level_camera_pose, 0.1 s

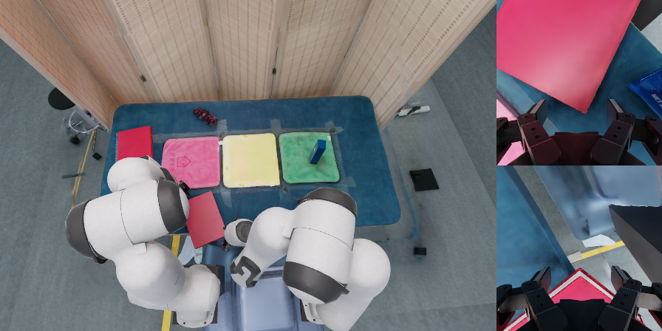R -91 1097 146, -25 96 10, -37 0 -93, 72. L -312 1092 293, 21 96 -17, -64 0 -77, 72. Camera 1120, 0 92 40, 100 0 0
R477774287475596510463500407072 L422773323521596483436500423072

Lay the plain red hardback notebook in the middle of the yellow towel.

R476775288475596510463500407072 L421775324521596482436500423072
